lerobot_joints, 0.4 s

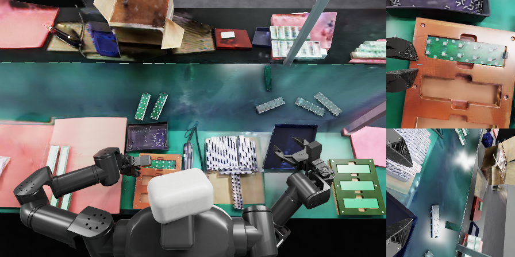R joints 3 -7 -47 -129 31 48 92, 381 -446 237, 77 31 -56, 37 -93 -1, 92. L joints -58 71 -90 -132 19 59 -36, 294 242 48, 1 -17 -99, -100 -6 0, 13. Camera 38 -44 1337, 35 0 -94, -2 -100 -1
{"right_j1.pos": 2.6, "right_j2.pos": -7.4, "right_j3.pos": -47.3, "right_j4.pos": -129.0, "right_j5.pos": 30.6, "right_j6.pos": 48.1, "right_j7.pos": 92.5, "right_grip.pos": 100, "left_j1.pos": -57.7, "left_j2.pos": 70.6, "left_j3.pos": -89.7, "left_j4.pos": -132.0, "left_j5.pos": 19.0, "left_j6.pos": 58.6, "left_j7.pos": -36.4, "left_grip.pos": 14}

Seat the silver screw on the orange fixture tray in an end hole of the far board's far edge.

{"right_j1.pos": 2.6, "right_j2.pos": -7.4, "right_j3.pos": -47.3, "right_j4.pos": -129.0, "right_j5.pos": 30.6, "right_j6.pos": 48.1, "right_j7.pos": 92.5, "right_grip.pos": 100, "left_j1.pos": -55.7, "left_j2.pos": 78.1, "left_j3.pos": -88.5, "left_j4.pos": -128.1, "left_j5.pos": 22.2, "left_j6.pos": 40.9, "left_j7.pos": -36.2, "left_grip.pos": 15}
